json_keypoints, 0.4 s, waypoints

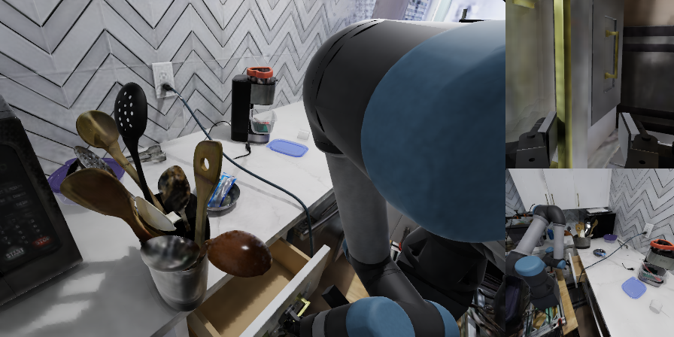R 166 302 -149, 41 -4 -91, -91 0 -42, 43. Camera 76 576 463, 56 -63 -53, -72 -69 6
{"arm": {"points": [116.6, 306.5, -39.9, 194.8, 301.5, -136.0, 137.8, 301.8, -162.0]}}

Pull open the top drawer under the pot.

{"arm": {"points": [62.6, 304.2, -37.6, 137.6, 300.0, -136.3, 79.7, 300.0, -160.4]}}
